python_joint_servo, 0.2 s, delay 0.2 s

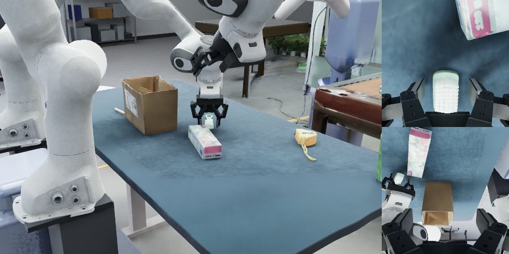R joints 4 -21 -39 -140 26 99 9, 354 -338 306, 4 71 -70, -100 6 0, 76. L joints -18 39 -13 -105 37 139 23, 571 -43 23, 15 21 -97, -82 58 0, 53. Camera -253 -1166 539, 52 78 -36, 83 -55 -1
right.servo_j([0.073, -0.374, -0.676, -2.436, 0.462, 1.725, 0.153])
right.gripper.move(0.076)
left.servo_j([-0.315, 0.686, -0.234, -1.828, 0.642, 2.420, 0.400])
left.gripper.move(0.053)

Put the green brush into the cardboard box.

left.servo_j([-0.316, 0.686, -0.233, -1.827, 0.642, 2.424, 0.399])
left.gripper.move(0.049)
